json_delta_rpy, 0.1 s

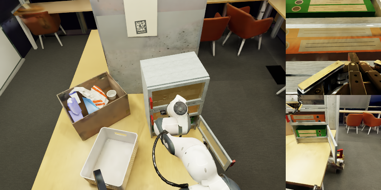R 773 170 366, 55 14 -82, -25 97 -1, 0. Camera 5 207 1389, 66 10 -74, 7 -99 -7

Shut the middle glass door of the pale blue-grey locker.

{"arm": {"position": {"x": -11.5, "y": -4.2, "z": 0.2}}}
